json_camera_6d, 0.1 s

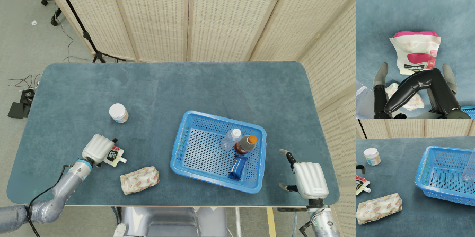R 370 178 677, -56 -2 83, 0 -100 -2, 103, tips -41 70 135, -47 164 138, -44 86 82, -52 85 64, -65 83 51. L -297 144 810, 24 46 85, 42 -84 34, 102, tips 34 65 136, 48 157 141, 48 82 96, 54 78 73, 64 80 57. Camera 846, 0 -37 -93
{"right": {"position": [0.370, 0.178, 0.677], "rotation": [-0.827, 0.012, -0.562, -0.001, -1.000, -0.019], "gripper": 0.103, "thumb": [-0.041, 0.070, 0.135], "index": [-0.047, 0.164, 0.138], "middle": [-0.044, 0.086, 0.082], "ring": [-0.052, 0.085, 0.064], "little": [-0.065, 0.083, 0.051]}, "left": {"position": [-0.297, 0.144, 0.810], "rotation": [-0.877, -0.274, 0.395, 0.416, -0.845, 0.337], "gripper": 0.102, "thumb": [0.034, 0.065, 0.136], "index": [0.048, 0.157, 0.141], "middle": [0.048, 0.082, 0.096], "ring": [0.054, 0.078, 0.073], "little": [0.064, 0.080, 0.057]}}

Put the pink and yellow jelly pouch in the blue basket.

{"right": {"position": [0.370, 0.178, 0.677], "rotation": [-0.827, 0.012, -0.562, -0.001, -1.000, -0.019], "gripper": 0.103, "thumb": [-0.041, 0.070, 0.135], "index": [-0.047, 0.164, 0.138], "middle": [-0.044, 0.086, 0.082], "ring": [-0.052, 0.085, 0.064], "little": [-0.065, 0.083, 0.051]}, "left": {"position": [-0.298, 0.150, 0.825], "rotation": [-0.878, -0.274, 0.393, 0.414, -0.846, 0.335], "gripper": 0.102, "thumb": [0.034, 0.065, 0.136], "index": [0.048, 0.157, 0.141], "middle": [0.048, 0.082, 0.096], "ring": [0.054, 0.078, 0.073], "little": [0.064, 0.080, 0.057]}}
